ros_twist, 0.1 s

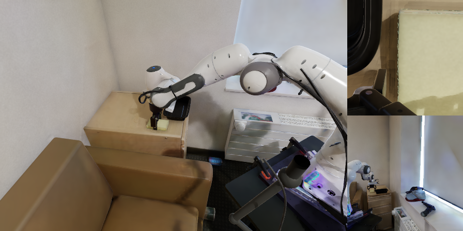R 663 391 12, 0 0 -100, -75 66 0, 89. Camera -91 704 776, 66 -37 -65, -48 -88 0

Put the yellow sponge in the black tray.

twist: {linear: {x: 0.000, y: 0.000, z: 0.000}, angular: {x: 0.00, y: 0.00, z: 0.00}}
gripper: {position: 0.085}
